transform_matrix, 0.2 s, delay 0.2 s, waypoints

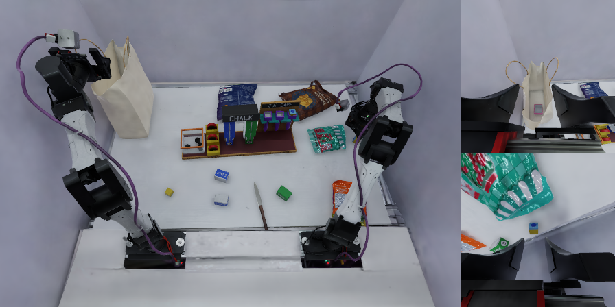R 432 -505 62, 7 10 -99, 87 -50 1, 46. L 488 466 404, 100 -4 0, -4 -100 0, 74. Camera -171 40 954, 49 0 -87, -1 -100 0
right matrix: 0.494 0.867 0.071 0.432 0.861 -0.498 0.102 -0.505 0.124 0.011 -0.992 0.062; gripper: 0.046
left matrix: 0.002 -0.040 0.999 0.488 -0.002 -0.999 -0.040 0.466 1.000 -0.002 -0.002 0.404; gripper: 0.074

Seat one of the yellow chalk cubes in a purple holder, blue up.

right matrix: 0.469 0.880 0.081 0.435 0.874 -0.475 0.105 -0.500 0.130 0.022 -0.991 0.032
left matrix: 0.010 -0.037 0.999 0.488 0.000 -0.999 -0.037 0.466 1.000 0.000 -0.010 0.405; gripper: 0.075
